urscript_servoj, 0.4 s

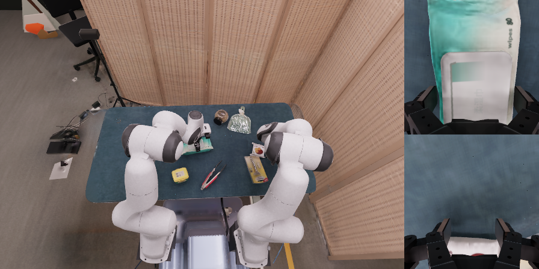R joints -11 24 -7 -133 21 154 22, 489 -400 28, 2 11 -99, -98 22 0, 52. L joints -8 26 -10 -128 10 154 4, 517 73 37, 1 0 -100, -97 -26 -1, 85. Camera -147 33 1242, 53 0 -85, 4 -100 2
servoj([-0.1843, 0.4192, -0.1153, -2.3147, 0.3696, 2.6927, 0.3813]) # right
rq_move(100) # right
servoj([-0.1417, 0.4521, -0.1696, -2.2324, 0.1735, 2.6849, 0.0762]) # left
rq_move(0) # left

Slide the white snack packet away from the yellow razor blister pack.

servoj([-0.1851, 0.4407, -0.1129, -2.2981, 0.3721, 2.7016, 0.3794]) # right
rq_move(99) # right
servoj([-0.1461, 0.4843, -0.1644, -2.2228, 0.1775, 2.6975, 0.0778]) # left
